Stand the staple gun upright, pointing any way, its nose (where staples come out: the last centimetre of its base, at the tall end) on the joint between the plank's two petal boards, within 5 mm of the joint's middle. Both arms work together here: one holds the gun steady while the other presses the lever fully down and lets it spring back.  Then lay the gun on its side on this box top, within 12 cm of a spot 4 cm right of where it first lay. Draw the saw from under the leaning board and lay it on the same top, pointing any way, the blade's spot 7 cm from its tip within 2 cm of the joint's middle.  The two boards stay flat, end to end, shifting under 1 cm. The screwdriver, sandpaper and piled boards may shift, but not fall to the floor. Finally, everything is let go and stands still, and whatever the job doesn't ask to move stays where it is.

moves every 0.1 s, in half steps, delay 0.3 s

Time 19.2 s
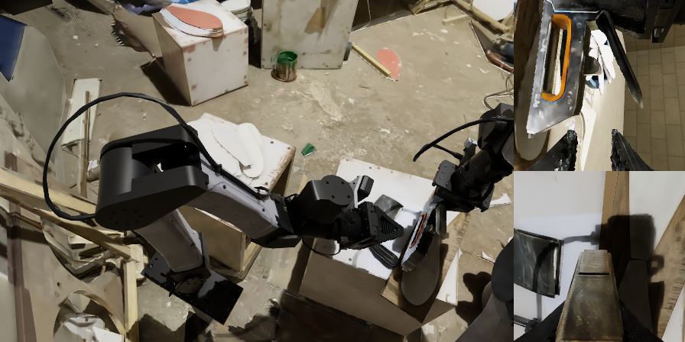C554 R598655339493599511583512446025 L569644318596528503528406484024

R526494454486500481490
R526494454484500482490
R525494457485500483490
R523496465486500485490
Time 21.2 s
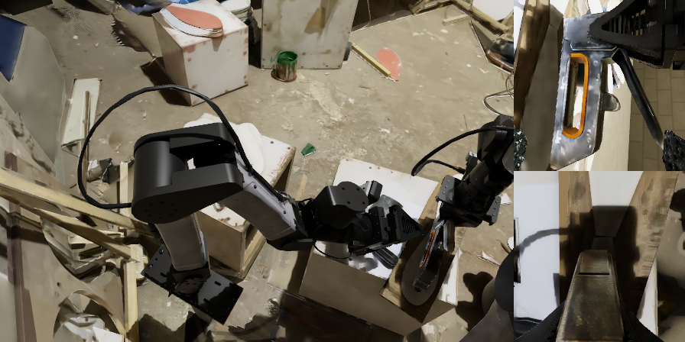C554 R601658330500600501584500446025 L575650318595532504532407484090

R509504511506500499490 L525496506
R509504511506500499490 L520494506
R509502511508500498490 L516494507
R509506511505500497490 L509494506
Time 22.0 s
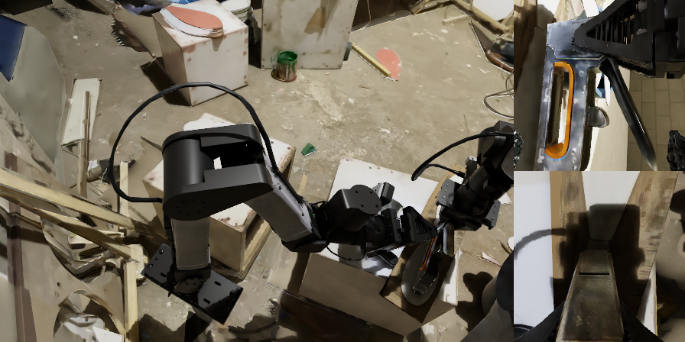C554 R601660330501600501584500446025 L581651318595530504530406483093

R510500513508500498490 L503494505
R509500511506500499490 L502494503
R507500512506500499490 L501498502
R506498510
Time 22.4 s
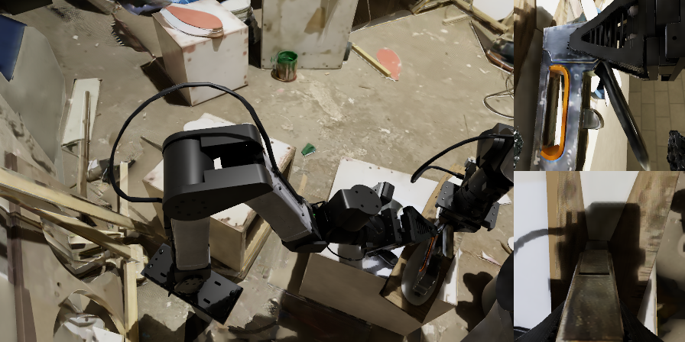C554 R602661329501600501584500447025 L581651318595529505530406483093

R502498508
R501498506
hold
hold
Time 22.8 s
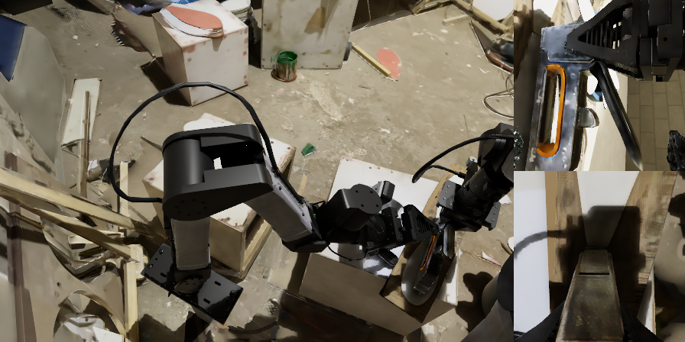C554 R603661330501600503584500446025 L581650319596528506529406483093

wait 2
R498504501 L512508500
R497512499497500502490 L522512501
R497516499 L530516503
R498522497493500504490 L533514504
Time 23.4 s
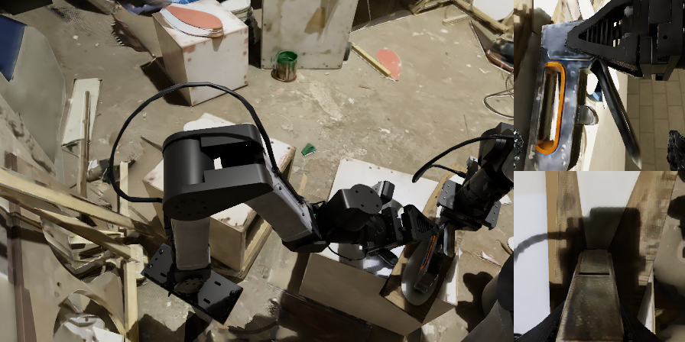C554 R603661331502600503585500447025 L581650319596529506529406484093

R497526495491500505490 L533510504
R497530495491500505490 L533510504
R496536493489500505490 L533510504
R494540494487500506490 L531512505
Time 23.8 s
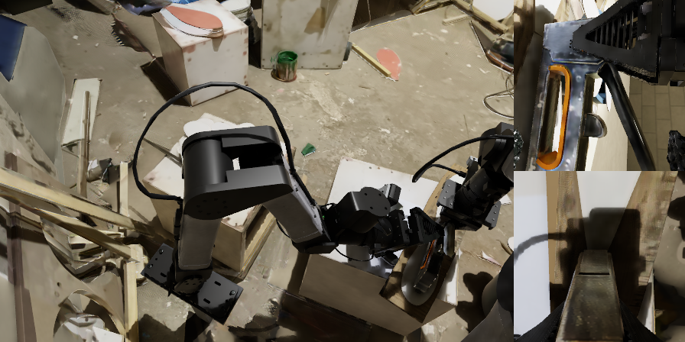C554 R603661331502600504585500447025 L586654319595530505530406484093

R494540494487500506490 L521508504
R493544492485500507490 L518506503
R493542492487500506490 L515504502
R493542492487500506490 L517506501
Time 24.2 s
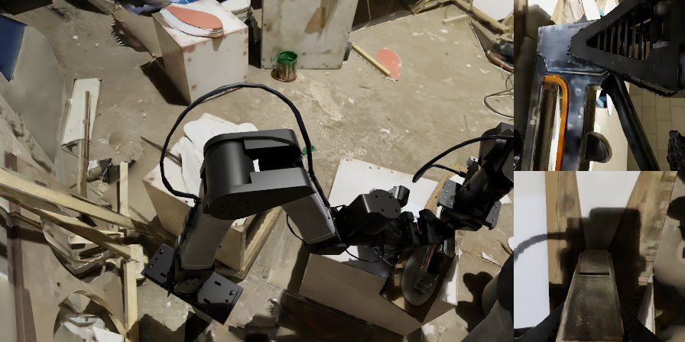C554 R603662331502600503584500446025 L591656319595529505530406484093

R493540492487500506490 L515508502
R492546491485500507490 L510506501
R493550488484500508490 L505504501
R492548491484500508490 L501500502
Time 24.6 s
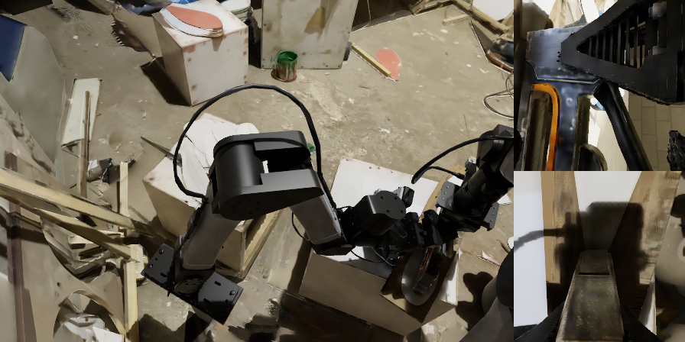C554 R603663331501600502584500446025 L594657320596529505529406484093

R492548491484500508490
R492544491485500507490
R492540491485500507490
R492538491487500506490
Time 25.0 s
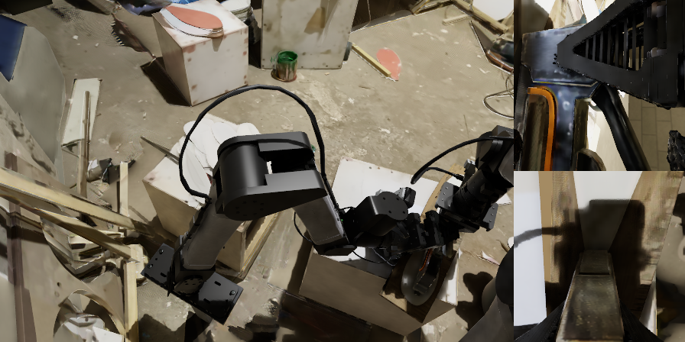C554 R603664330501600501584500446025 L595658320596529505529406484093

R492538491487500506490
R493538492487500506490
R492536491487500506490
R494534490490500506490
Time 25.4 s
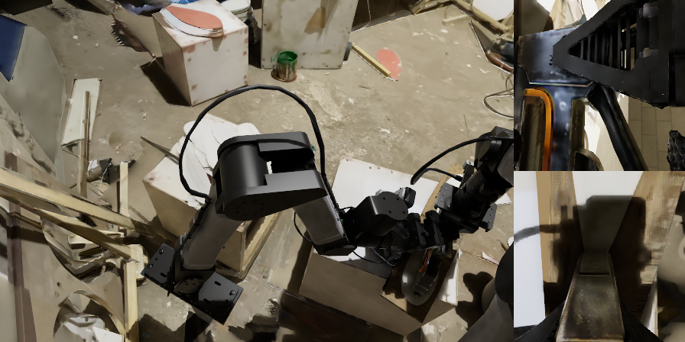C554 R603665330500600500584500446025 L595658320596529505529406484093

R494534490491500505490
R494534490491500505490
R494534490490500503490 L501500495500502500500
R494534490490500503490 L503500489
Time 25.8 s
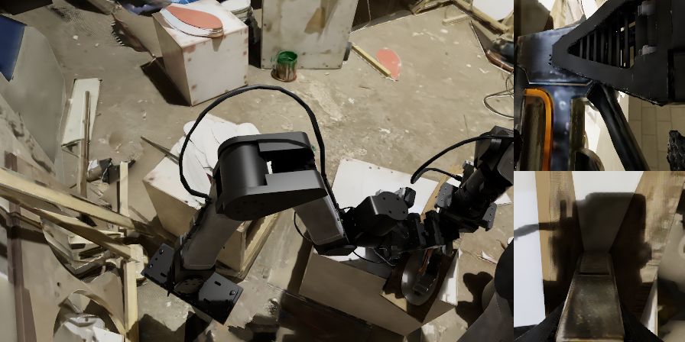C554 R603665330500600499584500447025 L595658320596529505529406484093

R494534490491500505490 L502500487
R494534490491500505490 L501502483500504500500
R494534490491500505490 L500502481500506500500
R494534490490500503490 L501502483
R494534490490500503490 L499502479
R494534490491500505490 L500500477498506501500
R494534490491500505490 L499500479
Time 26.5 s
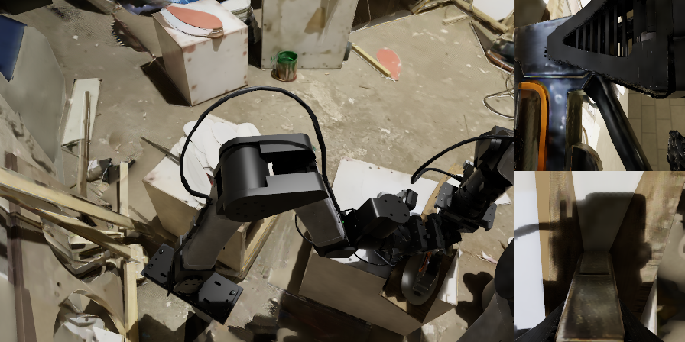C554 R603665330500600499584500447025 L595658318596529504529406483093

R492534491491500505490 L500502481498506501500
R494534490490500503490 L499502479
R494534490490500503490 L499502479
R494534490491500505490 L500500477500506500500
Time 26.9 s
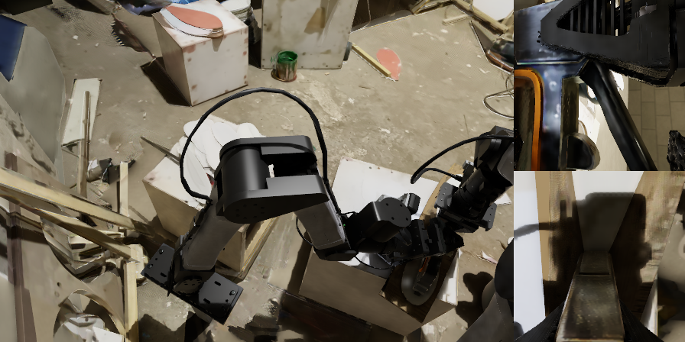C554 R603665330500600499584500447025 L595658316596528503528406483093

R494534490491500505490 L500502477500506500500
R492534491491500505490 L499502479
R494534490491500505490 L498502485
R494534490490500503490 L498502492
